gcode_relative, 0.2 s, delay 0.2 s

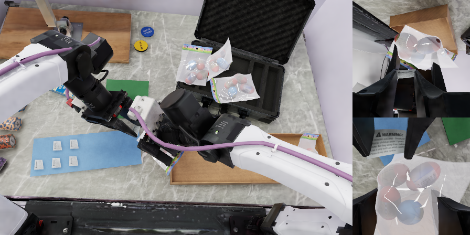R 212 -5 98, 23 61 -76, 94 -35 -1, 65. L 228 57 153, -28 -49 -83, 90 -44 -4, 25. Camera 13 4 707, 41 -9 -91, 0 -100 9

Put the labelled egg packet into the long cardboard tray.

T1 G91 G1 X0.4 Y-0.1 Z0.2 A0.0 B0.0 C0.0 S58.5
T2 G91 G1 X-2.5 Y-4.6 Z-2.6 A0.2 B0.1 C0.0 S19.6
